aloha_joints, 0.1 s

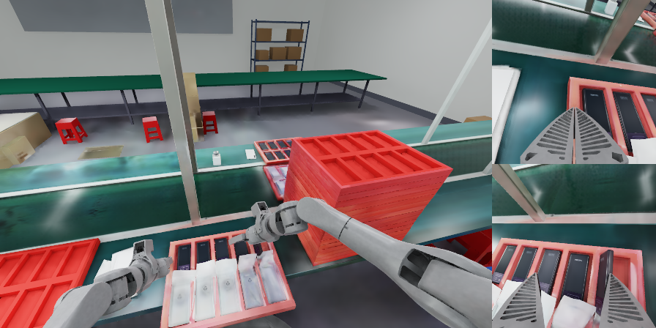R joints -42 -28 -50 -87 74 -49 -26, 400 15 90, 38 39 -84, 38 -89 -24, 120. L joints 92 25 -2 -102 -48 37 14, 340 317 44, 66 -4 -75, 19 -96 22, 0. Base. Camera -112 25 806, 83 -2 -55, -1 -100 1
[1.601, 0.432, -0.039, -1.785, -0.838, 0.642, 0.251, 0.00, -0.741, -0.487, -0.874, -1.519, 1.296, -0.854, -0.449, 1.00, 0.000, 0.000, 0.000]

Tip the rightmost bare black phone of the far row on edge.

[1.599, 0.432, -0.034, -1.779, -0.844, 0.669, 0.265, 0.00, -0.746, -0.484, -0.871, -1.520, 1.308, -0.863, -0.455, 1.00, 0.000, 0.000, 0.000]
